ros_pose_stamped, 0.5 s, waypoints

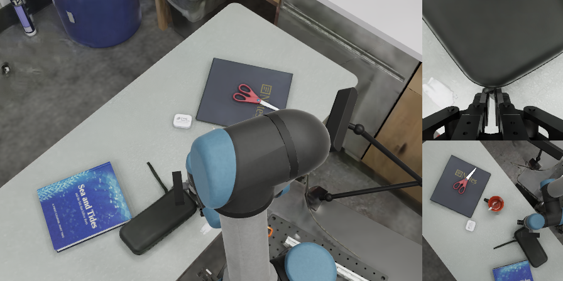R 344 -95 34, 0 -1 -100, 63 -78 1, 7. Camera 51 342 1304, 26 -43 -86, -85 -52 0
pose: {position: {x: 0.3436, y: -0.0949, z: 0.0345}, orientation: {x: 0.942, y: 0.335, z: 0.000, w: 0.006}}
gripper: {position: 0.0065}

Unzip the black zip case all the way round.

pose: {position: {x: 0.3399, y: -0.0830, z: 0.0333}, orientation: {x: 0.976, y: 0.216, z: 0.002, w: 0.003}}
gripper: {position: 0.0000}
